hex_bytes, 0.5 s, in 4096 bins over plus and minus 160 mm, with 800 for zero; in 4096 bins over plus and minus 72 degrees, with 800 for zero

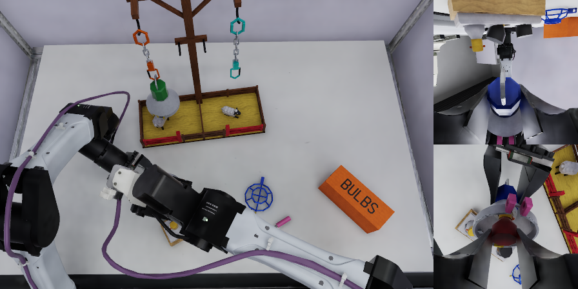R -125 708 170, -56 73 39, 32 -24 92, 32. L -158 772 200, 71 58 -41, 53 -5 85, 36. Camera 899, -2 93 37, 100 2 0

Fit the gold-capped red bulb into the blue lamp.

7F880E83680680D7FDFFF8138038028037FB7FCFFF
